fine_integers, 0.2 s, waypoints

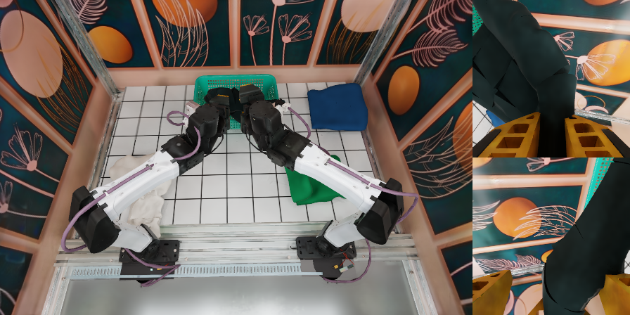R 364 -29 353, 94 27 -21, -21 -5 -98, 74. L 367 31 342, 93 -31 -20, 21 3 98, 15. Camera -165 5 946, 49 0 -87, -2 -100 -1
36421,-2852,35287,-14947,11368,-9041,7421,36693,3124,34188,14444,11487,8276,1487

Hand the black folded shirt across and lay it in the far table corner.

36498,-3594,34960,-14897,11728,-9501,7394,36517,3287,34578,14289,11503,8156,0
